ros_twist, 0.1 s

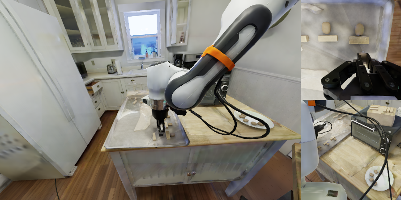R 552 240 44, -2 0 -100, -80 60 1, 15. Camera 298 483 428, 71 -53 -47, -63 -78 -7

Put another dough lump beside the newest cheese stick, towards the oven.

twist: {linear: {x: 0.004, y: 0.002, z: -0.020}, angular: {x: 0.00, y: 0.00, z: 0.00}}
gripper: {position: 0.000}
